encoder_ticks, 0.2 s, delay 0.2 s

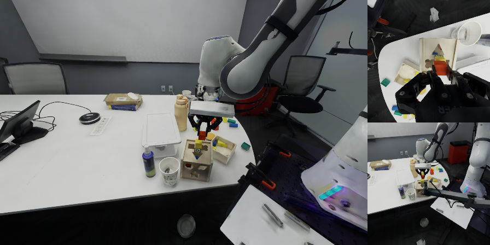R joints 1 7 17 -149 -7 156 74, 419 146 243, 1 0 -100, 78 63 1, 30. Camera 162 524 598, 58 -59 -56, -69 -72 4
2061,2129,2241,357,1973,3825,2886,30

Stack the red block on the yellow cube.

2063,2160,2234,385,1949,3819,2908,0
